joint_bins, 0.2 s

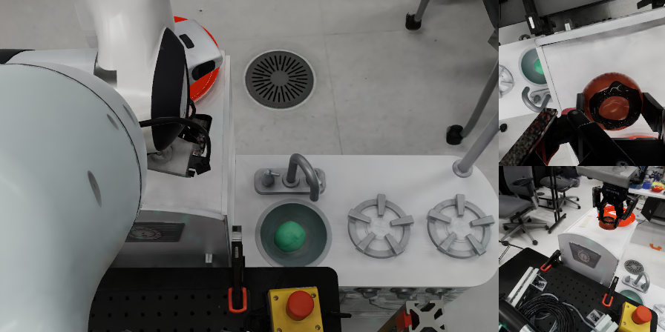R joints 47 -7 -50 -145 -9 140 15, 453 -18 89, 0 0 -100, 18 98 0, 60. Camera 91 -146 808, 43 1 -90, 3 -100 0

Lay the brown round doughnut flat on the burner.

120 145 115 141 150 126 91 57
